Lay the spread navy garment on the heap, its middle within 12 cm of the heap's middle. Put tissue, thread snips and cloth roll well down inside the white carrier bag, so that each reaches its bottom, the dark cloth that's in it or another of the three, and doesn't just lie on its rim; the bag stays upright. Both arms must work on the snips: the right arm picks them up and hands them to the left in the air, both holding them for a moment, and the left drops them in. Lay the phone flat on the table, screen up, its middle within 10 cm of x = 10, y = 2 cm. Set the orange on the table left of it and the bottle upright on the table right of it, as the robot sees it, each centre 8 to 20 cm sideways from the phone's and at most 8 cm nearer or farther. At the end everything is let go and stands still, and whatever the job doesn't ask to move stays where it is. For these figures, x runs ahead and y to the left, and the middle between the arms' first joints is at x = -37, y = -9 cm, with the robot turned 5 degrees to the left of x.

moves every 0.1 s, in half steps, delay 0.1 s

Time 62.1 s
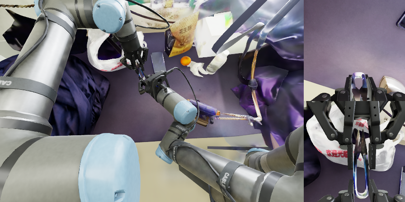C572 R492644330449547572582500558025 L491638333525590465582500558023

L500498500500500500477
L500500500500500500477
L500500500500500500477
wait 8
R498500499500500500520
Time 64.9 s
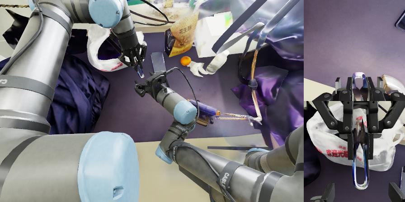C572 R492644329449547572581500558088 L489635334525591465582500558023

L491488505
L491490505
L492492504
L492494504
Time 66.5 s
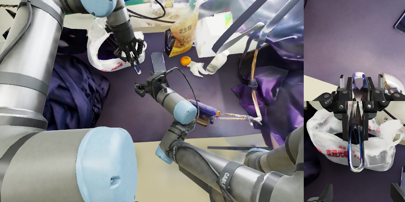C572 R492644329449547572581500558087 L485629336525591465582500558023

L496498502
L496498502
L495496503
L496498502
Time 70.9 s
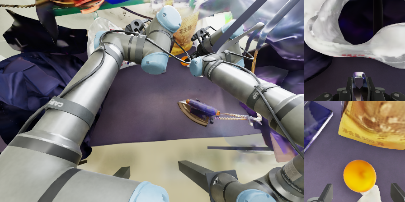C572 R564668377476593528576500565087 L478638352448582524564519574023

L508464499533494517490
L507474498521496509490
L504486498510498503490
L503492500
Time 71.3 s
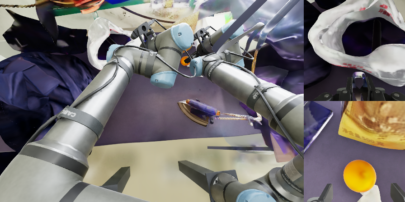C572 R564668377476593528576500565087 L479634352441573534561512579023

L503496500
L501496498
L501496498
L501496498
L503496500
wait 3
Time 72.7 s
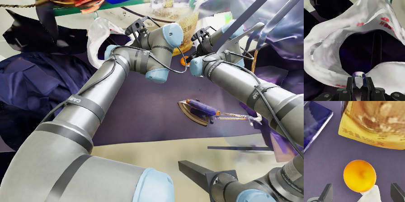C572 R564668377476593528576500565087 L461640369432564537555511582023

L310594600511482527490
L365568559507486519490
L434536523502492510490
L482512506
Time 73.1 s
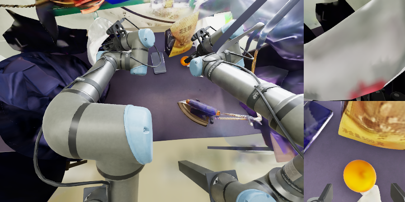C572 R564668377476593528576500565087 L435653383421552533546513588023

L497506500
L498506499
L498506499
L498506499
L500504500
hold
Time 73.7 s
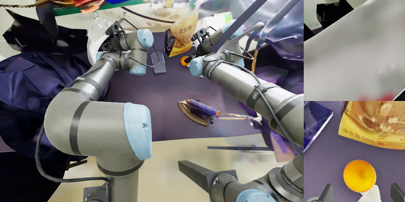C572 R564668377476593528576500565087 L435653383421552533546514588023

hold
hold
L500500500500500500519
L500500500500500500520
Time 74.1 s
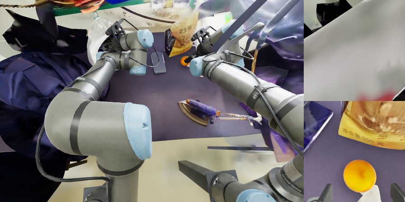C572 R564668377476593528576500565087 L435653383421552533546514588023

L500500500500500500519
L500500500500500500511
hold
hold
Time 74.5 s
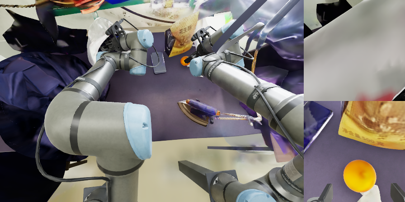C572 R564668377476593528576500565087 L435653383421552533546514588042

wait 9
L520490488490508500500
L572466451467524502500
L635436397438546506500
L674414340417562512500
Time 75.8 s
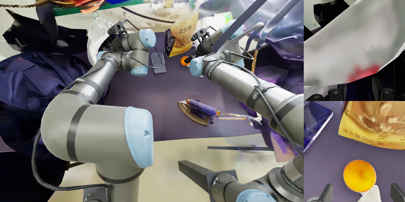C572 R564668377476593528576500565087 L446649375425557533556529577042

L669416305410568514500
L638432305420562512500
L588454357445542506500
L540478430475520502500
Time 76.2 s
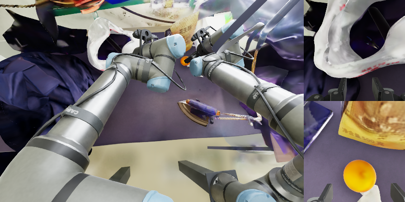C572 R564668377476593528576500565087 L472636342432568529573562528042

L511492481494506501500
hold
hold
hold
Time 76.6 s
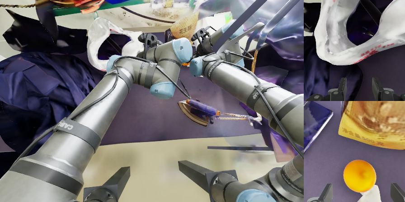C572 R564668377476593528576500565087 L473636340433568528574563525042

hold
hold
L487494500500498497500
L451476496496494489500
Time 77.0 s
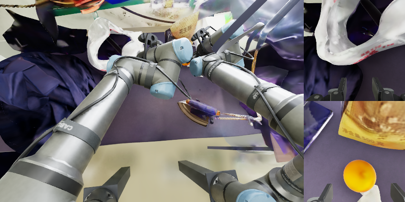C572 R564668377476593528576500565087 L473635340433568529574562525042

L398450488491490477500
L353422474491488464500
L327398458493486455500
L319380436500488450500
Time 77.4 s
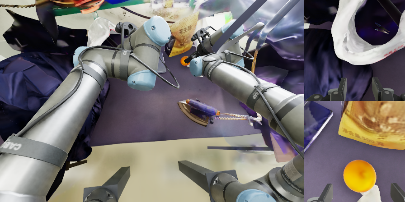C572 R564668377476593528576500565087 L450623336446582521583548527042

L326364418507490448500
L343354404515494450500
L370356397521496455500
L400364398527498465500
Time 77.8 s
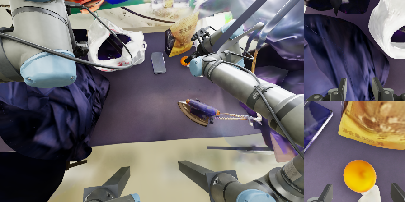C572 R564668377476593528576500565087 L422598320473593525592518534042

L429380410526500475500
L452406429524500484500
L475440455515500492500
L488472480508500496500
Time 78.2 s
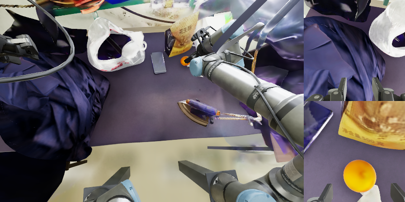C572 R564668377476593528576500565087 L411579306484591539594501535042

L497494495
hold
hold
hold
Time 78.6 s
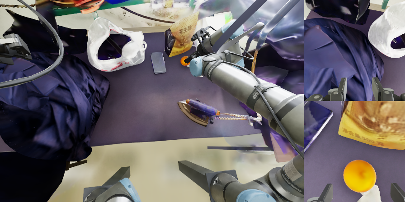C572 R564668377476593528576500565087 L411579306485591540594500535042

R497512503
R495522506
R492532509
R491530511
R490526509
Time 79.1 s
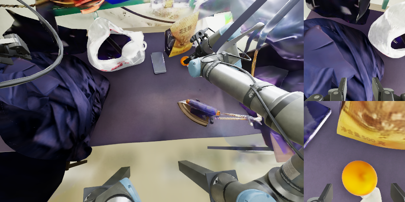C572 R563672378476593528576500565087 L411579306485591540594500535042

R490526509
R490528509
R490530509
R490528509
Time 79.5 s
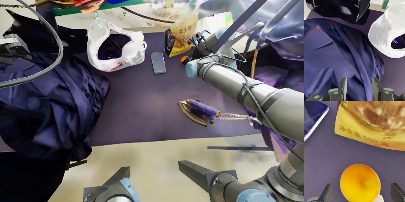C572 R562678380476593528576500565087 L411579306485591540594500535042

R492516506502500501460
R495506503502500501460
R497498500500500500460
R498500499500500500460
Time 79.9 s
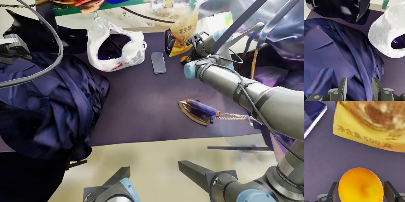C572 R561680380475593529576500565058 L411579306485591540594500535042

R498500499500500500460
R498500499500500500460
R498500499500500500460
hold
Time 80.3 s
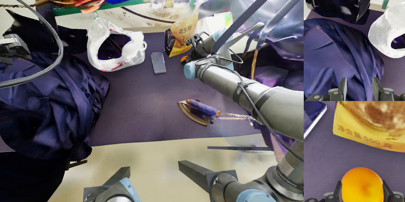C572 R561680380476593528576500565059 L411579306485591540594500535042

hold
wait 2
R498488499
R497476497
R497466497
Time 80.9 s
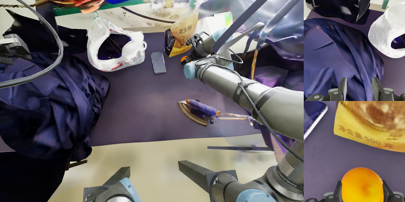C572 R560678380476593529576500565059 L411579306485591540594500535042

R497464497
R497474500
R497472500
R497472500
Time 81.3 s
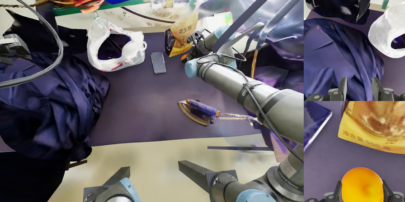C572 R560674379476593528576500565059 L411579306485591540594500535042

R497462500
R497464500
R499472502
R499486502
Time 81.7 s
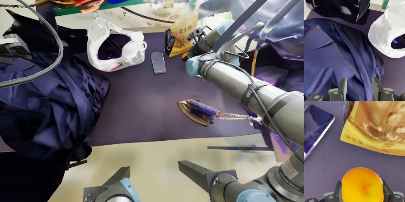C572 R560668379476593528576500565059 L411579306485591540594500535042

R499494502
R499496502
R500496503
hold
hold
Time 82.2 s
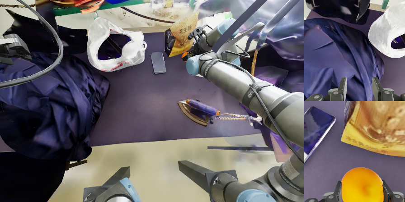C572 R559667379475593529576500565059 L411579306485591540594500535042

hold
hold
R472502490498492499490
R395506460498470499490
R289512410498440499490
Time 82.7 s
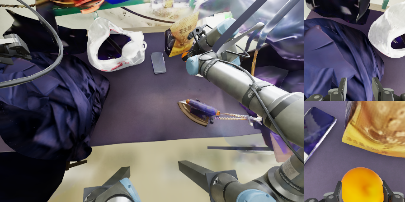C572 R554668377475593527573500569059 L411579306485591540594500535042

R203516350498414499490
R289512385498438499490
R279514347498430499490
R263516303500416500490
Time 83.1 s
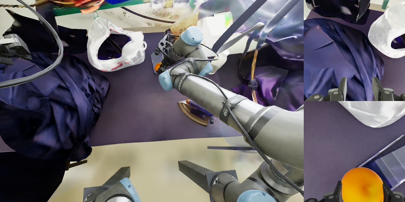C572 R514670357467593514539500592059 L411579306485591540594500535042

R286514320500426500490
R322510313500430500490
R342510302499432502490
R360510321499438502490
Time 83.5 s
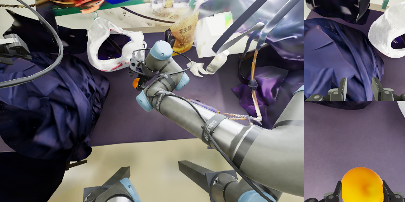C572 R473672318464593495487500599059 L411579306485591540594500535042

R409508362499456502490
R446504411500472500490
R453504422499476502490
R489502478500494500490
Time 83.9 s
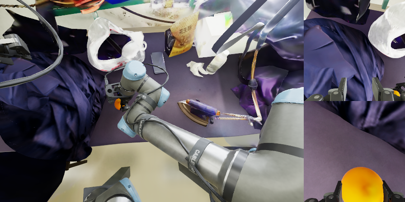C572 R460673299465593487465500594059 L411579306485591540594500535042

R501502496
hold
hold
hold
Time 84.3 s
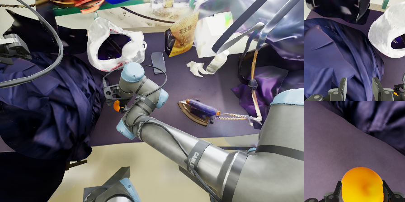C572 R460673298465593487465500594059 L411579306485591540594500535042

R498512499
R498524499
R500534500
R501528498
R501520498
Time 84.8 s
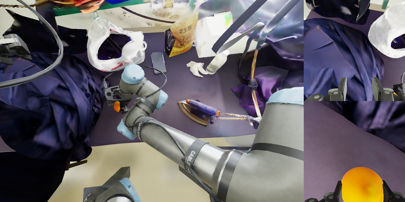C572 R460677298465593487465500594059 L411579306485591540594500535042

R501516498
R501512498500500500530
R500508500500500500530
R500504500500500500530
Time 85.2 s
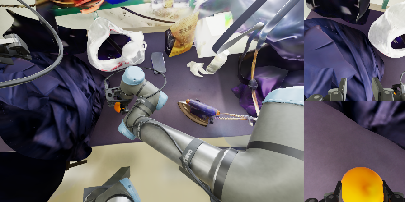C572 R460679298465593487465500594066 L411579306485591540594500535042

R500504500498500499522
R500504500498500499510
hold
hold
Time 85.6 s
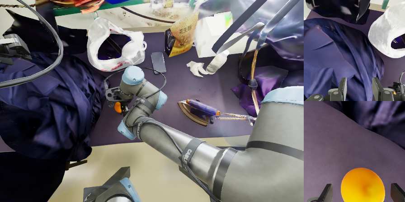C572 R460679298465593487465500594088 L411579306485591540594500535042

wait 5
R504488501
R509476502
R510466503
R507464504
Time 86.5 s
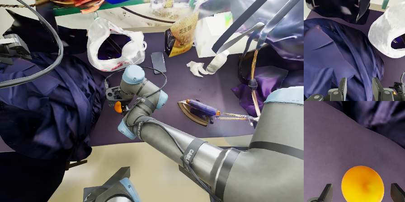C572 R461676298465593487465501594088 L411579306485591540594500535042

R506474502
R506474502
R506472502
R509466502
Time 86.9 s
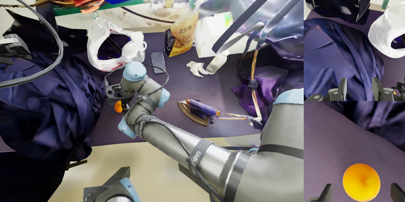C572 R462672299465593487465501594088 L411579306485591540594500535042

R507464504
R506474502
R502486501
R500496500
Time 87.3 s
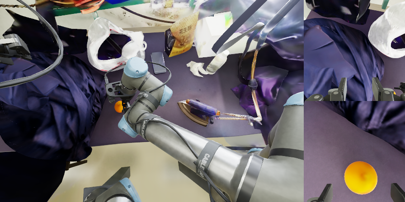C572 R463668299465593487465501594088 L411579306485591540594500535042

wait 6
R506500508497504500500
R526502532490518497500
R554504566478538492500
R584510596467560486500
R609510616457574483500
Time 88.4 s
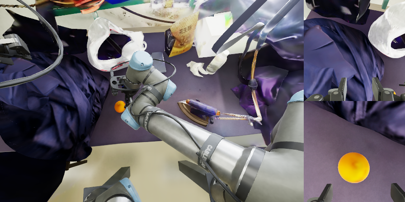C572 R471668309466592483485512598088 L411579306485591540594500535042

R628508625453584482500
R642504626448588481500
R648502616450588482500
R643498603450582485500
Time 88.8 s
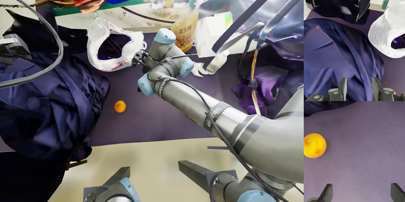C572 R496668332465590474539540583088 L411579306485591540594500535042

R630498585456572487500
R604496563465556489500
R567500538478534492500
R530502514490516497500
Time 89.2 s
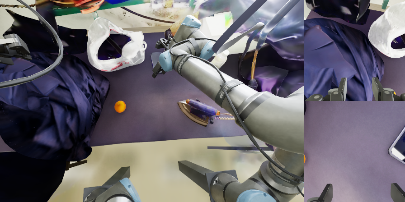C572 R516667344460586468568551552088 L411579306485591540594500535042

R507504504
R501504498
hold
hold
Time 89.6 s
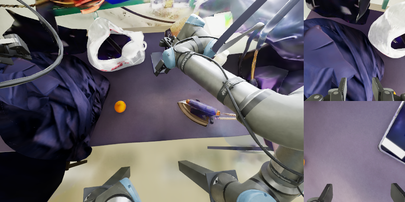C572 R517667345459585468569552550088 L411579306485591540594500535042

hold
R499506507501502496500
R497516534502508486500
R495528571506518471500
R492538603510528459500
R491542623517536452500
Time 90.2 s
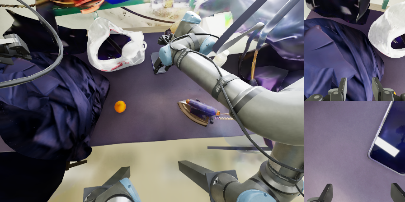C572 R517671355469592474580539545088 L411579306485591540594500535042

R491538633520542451500
R492532631524544455500
R494522617525542464500
R494516591521534471500
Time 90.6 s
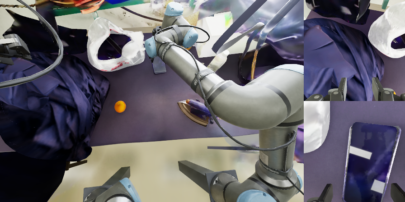C572 R516676379492599493597509524088 L411579306485591540594500535042

R494508557515522482500
R495504525508510491500
R498502506
hold
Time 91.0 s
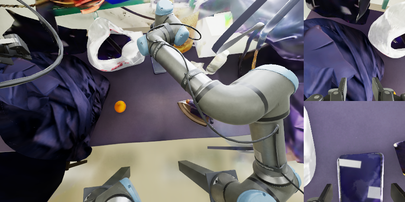C572 R515677386500600500599500514088 L411579306485591540594500535042

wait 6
R501512498
R501524498500498500500
R503534497
R501534498
R501530498
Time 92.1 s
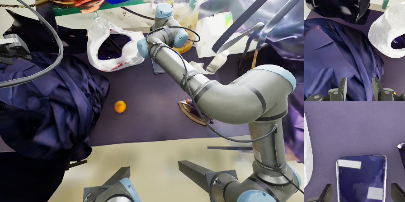C572 R515682386500600500599500515088 L411579306485591540594500535042

R501528498
R501522498
R501516498
R501512498498498499460
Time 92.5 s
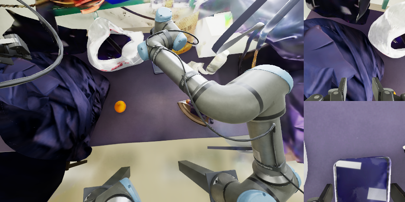C572 R515685386500600501599500515088 L411579306485591540594500535042

R501508498498498499460
R501506498498500499460
R504504498500500500460
R504504498500500500460
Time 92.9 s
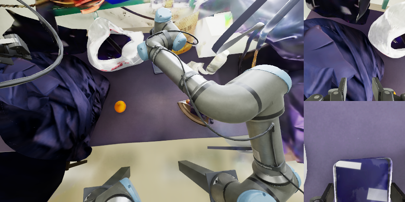C572 R515686386500600501599500516084 L411579306485591540594500535042

R504504498499500502460
R503504497
R503504497
R504504498
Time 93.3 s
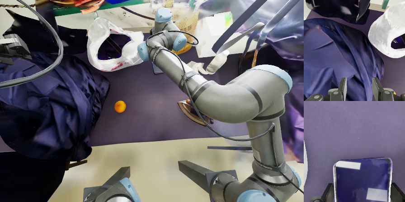C572 R515686386499600501599500516084 L411579306485591540594500535042

R504504498
R504494495
R505482494
R504470493
R502464494
R501462493
